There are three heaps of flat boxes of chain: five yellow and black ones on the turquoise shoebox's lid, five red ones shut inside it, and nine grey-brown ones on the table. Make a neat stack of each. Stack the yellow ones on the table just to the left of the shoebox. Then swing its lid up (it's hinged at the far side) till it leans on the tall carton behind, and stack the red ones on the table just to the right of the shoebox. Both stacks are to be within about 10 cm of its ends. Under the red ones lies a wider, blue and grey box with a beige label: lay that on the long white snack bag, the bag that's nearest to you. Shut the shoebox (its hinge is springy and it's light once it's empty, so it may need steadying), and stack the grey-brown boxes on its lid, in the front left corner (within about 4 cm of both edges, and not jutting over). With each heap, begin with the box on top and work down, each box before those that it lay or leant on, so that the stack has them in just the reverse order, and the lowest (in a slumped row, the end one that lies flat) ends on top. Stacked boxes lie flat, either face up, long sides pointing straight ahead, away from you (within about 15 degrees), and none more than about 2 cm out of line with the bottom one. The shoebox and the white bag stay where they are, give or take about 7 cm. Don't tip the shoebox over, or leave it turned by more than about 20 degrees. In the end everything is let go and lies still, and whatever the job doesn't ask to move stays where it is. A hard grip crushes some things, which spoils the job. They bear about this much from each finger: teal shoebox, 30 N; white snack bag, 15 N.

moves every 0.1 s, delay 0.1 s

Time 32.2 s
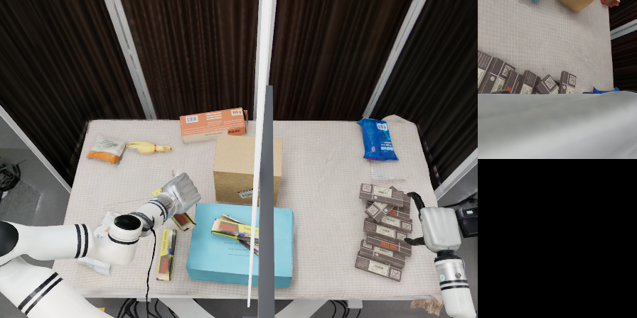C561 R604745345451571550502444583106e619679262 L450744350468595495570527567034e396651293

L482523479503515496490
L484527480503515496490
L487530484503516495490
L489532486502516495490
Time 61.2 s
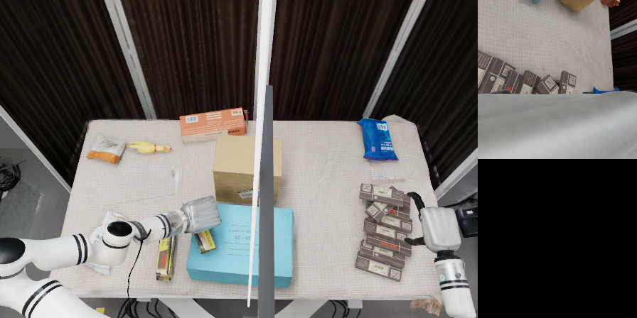C561 R604745345451571550502444583106e619679262 L463761347484599503593514534038e392669294

L467500487501512495490
L468502484501512495490
L468504484501511495490
L470508486500511495490
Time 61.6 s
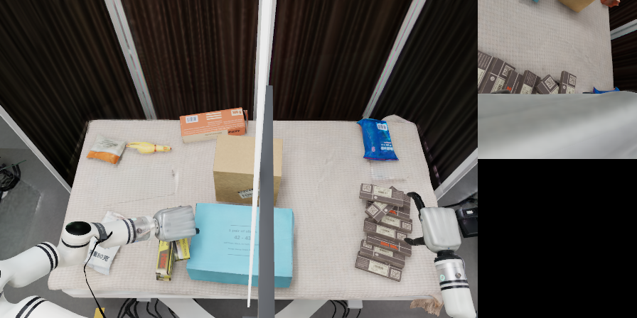C561 R604745345451571550502444583106e619679262 L451762343490599507598509520038e387670284

L473512486500512495490
L482520489500512495490
L492524492500510496490
L500519495500508496490
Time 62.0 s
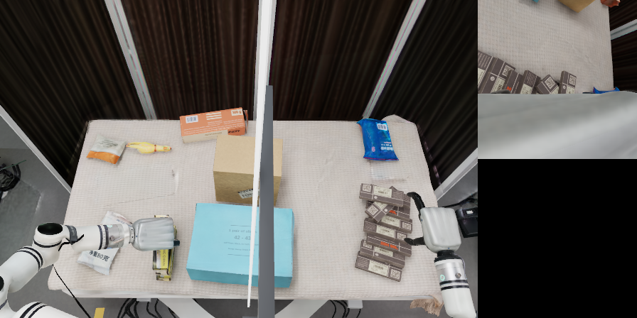C561 R604745345451571550502444583106e619679262 L440769339496600509600504505038e386678282

L502514498500505497490
L502513499500503498490
L503512500
L503509500500502499490
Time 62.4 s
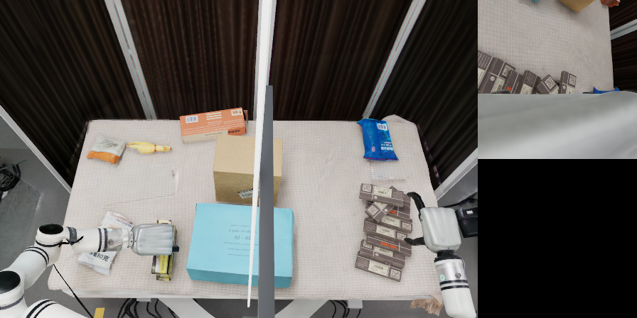C561 R604745345451571550502444583106e619679262 L440776338499600509600501498038e389686286

L502507500
L502506500
L502507500
L502507500
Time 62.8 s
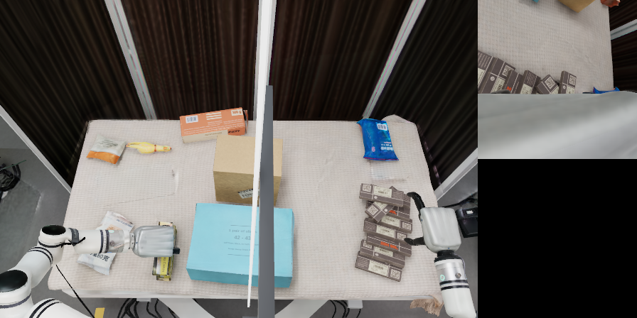C561 R604745345451571550502444583106e619679262 L440779338500600509600500497038e390689287

L502507500
L502503500
hold
hold
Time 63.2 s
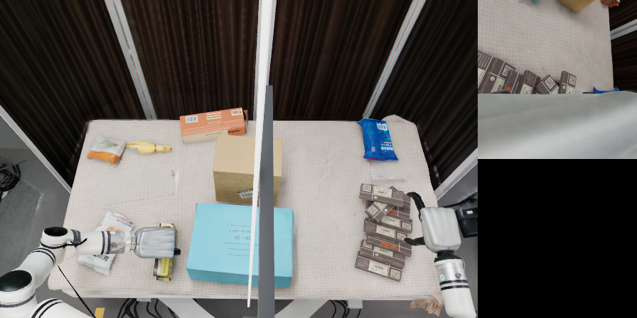C561 R604745345451571550502444583106e619679262 L440781338500600509600500497038e391691287

hold
hold
R488497496502497498484 L501500500500500499524
R476494493504494496484 L501500500500500500524
R467495490504492495494 L500500501500500500516
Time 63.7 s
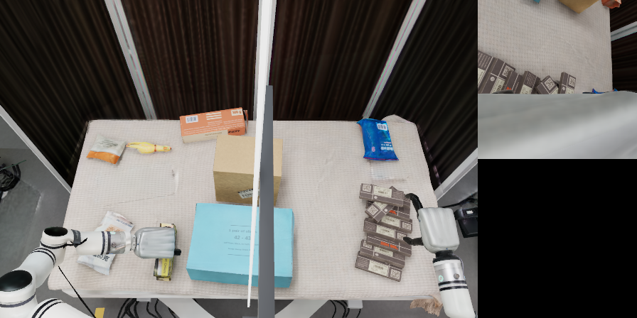C561 R600744344452572550496441581091e619680262 L440780338500600509600500496049e391691287

R466497489504492495500 L499500501500500500506
R465499489505492496500 L499501500500500500505
R466500489505492496500
R466500489504492495500 L500486500501499499536
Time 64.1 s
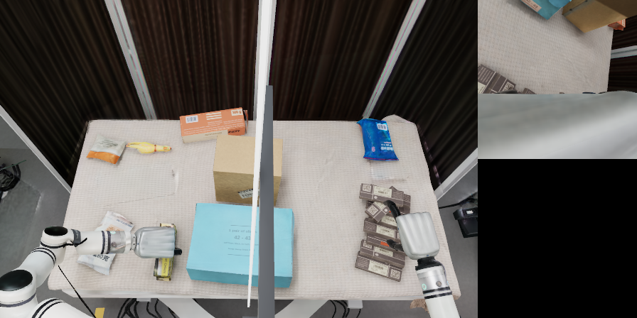C561 R586743340452573549482437576091e619683262 L440780338500600509600500496051e390690286

R466500490504492495500 L500472500501499498536
R465500490505492496500 L499466501504496492520
R465500490505492496500 L501469500506493486505
R465501490504492496500 L511478493506492483500
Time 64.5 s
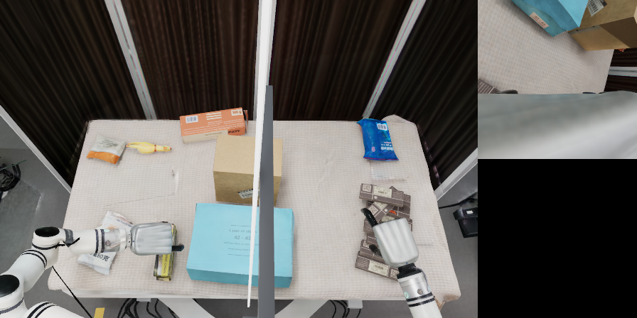C561 R573744336453574548469435569091e618687262 L441769338511598514599489501084e388688281

R465502490504491495500 L521483492507492482500
R465503489504491495500 L527491489507493482500
R465504489504492495500 L527497489507492482500
R465505490504492496500 L529501488506492482500
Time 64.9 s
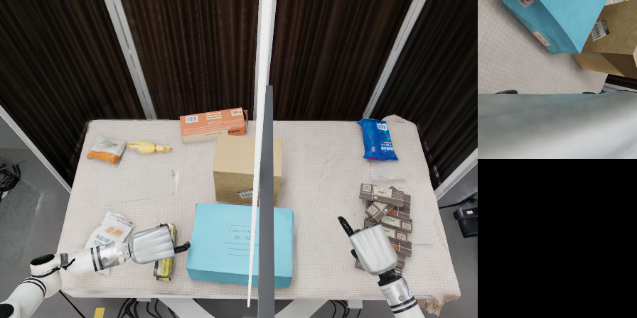C561 R560745333454575548456434561091e617692264 L451764334532591526593465508084e389698270

R464506490504491496500 L528502488506492482500
R466508490505491495500 L525507490506493482500
R466510490505491495500 L522513491506493483500
R467512490504492495500 L514508495503496490500
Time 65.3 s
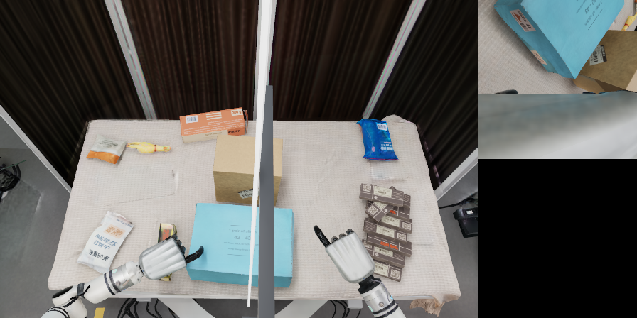C561 R546747329454575548444434550091e614698266 L460768330549578538581443513084e396712264

R467514490504492494500 L507501497501499496500
R469517490504491494500 L499499501
R470520491504491495500
R482513495502495497500
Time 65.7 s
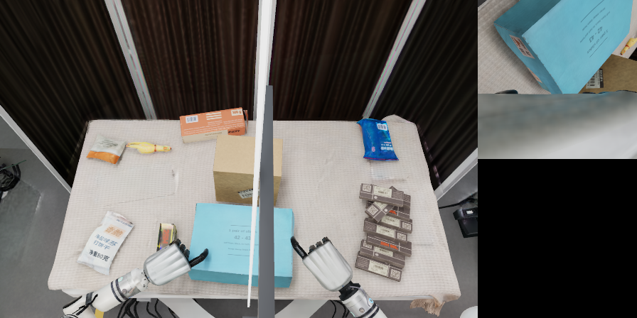C561 R534754326454576547434436539091e611705268 L462768329551576539579440513084e400717264

R487514496502496497500
R488516497503495497500
R487517496503494497500
R492509497502497498500
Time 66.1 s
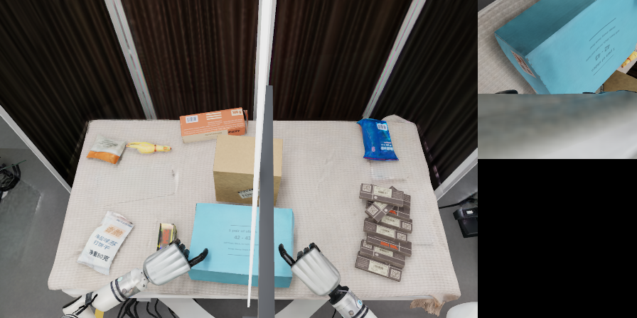C561 R530760324455576546429438533091e608710270 L462768329551576539579440513084e400717264

R496509498502498498500
R497511499501497498500
R497511499501497499500
R497507500502498499500
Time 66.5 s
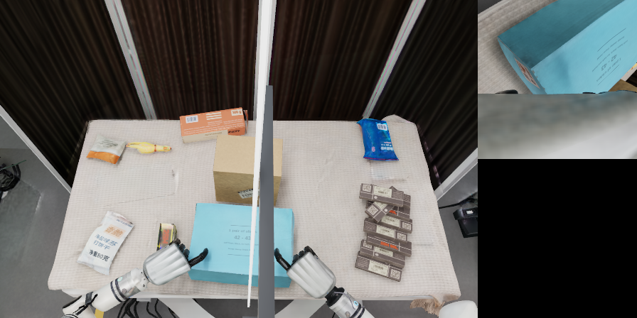C561 R529764324455577546426439529091e606712271 L462768329551576539579440513084e400717264

R497507499
R498507499501498499500
R498507499
R498506500501498499500
